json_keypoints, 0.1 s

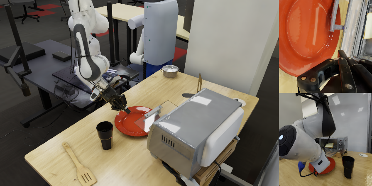R 494 -234 105, 80 16 -58, 57 11 82, 0. Camera 1080 -918 808, -50 67 -55, 80 59 -1
{"arm": {"points": [398.2, -253.1, 173.9, 488.7, -235.1, 96.6, 500.1, -233.0, 112.9]}}

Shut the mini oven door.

{"arm": {"points": [410.2, -250.4, 151.7, 500.7, -232.1, 74.4, 512.0, -230.0, 90.8]}}
